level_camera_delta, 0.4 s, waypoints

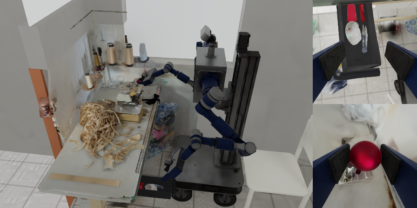R -148 1170 2044, -74 56 37, 31 -20 93, 46. L 50 1203 1054, -48 87 13, 26 0 97, 65. Camera 1232, 0 56 83, 100 0 0

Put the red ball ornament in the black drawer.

R507497497500500500455 L500493500500500500501
